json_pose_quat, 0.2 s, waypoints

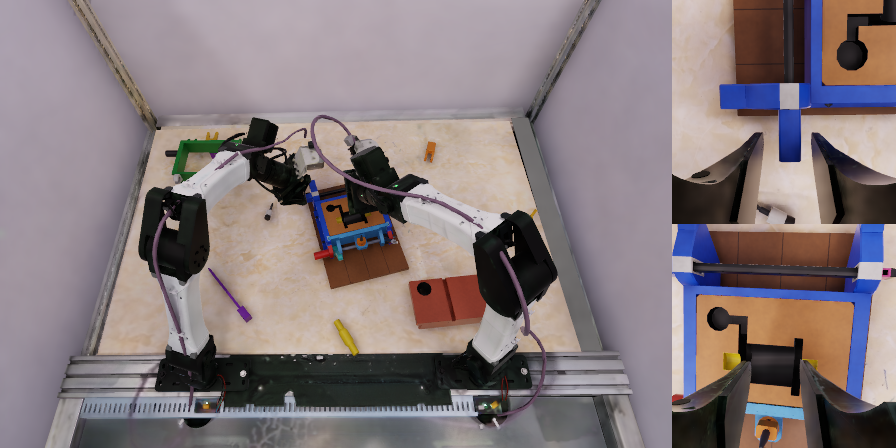R 379 -46 111, 62 29 -73, 30 -95 -12, 36. L 423 93 78, 16 -67 -72, -97 -25 2, 36. Camera -159 -17 945, 49 3 -87, 0 -100 -3
{"right": {"position": [0.379, -0.046, 0.111], "rotation": [0.111, -0.921, -0.119, -0.353], "gripper": 0.036}, "left": {"position": [0.423, 0.093, 0.078], "rotation": [0.234, 0.736, -0.565, 0.290], "gripper": 0.036}}

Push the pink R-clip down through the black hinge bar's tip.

{"left": {"position": [0.418, 0.103, 0.104], "rotation": [0.228, 0.735, -0.567, 0.293], "gripper": 0.037}}
